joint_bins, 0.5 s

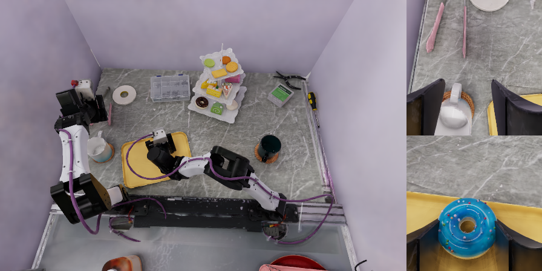R joints 72 134 80 28 47 17, 288 189 31, 89 35 -29, 38 -92 4, 60. L joints 24 71 60 -30 11 9, 326 422 194, 76 13 -64, 17 -99 1, 57. Camera -161 -13 972, 46 1 -89, 4 -100 1

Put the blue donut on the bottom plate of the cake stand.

128 128 127 129 128 127 149 128 128 128 128 128 128 162
